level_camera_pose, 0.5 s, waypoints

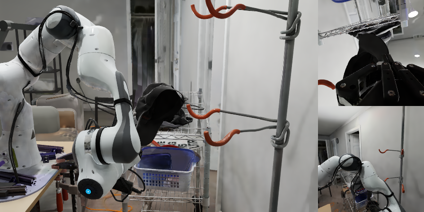R -100 384 1050, 22 -3 97, -95 -24 21, 4. Camera 417, 0 23 97, 100 0 0
R475596512522497597405476521004

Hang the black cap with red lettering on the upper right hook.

R496601500514503599401491514000
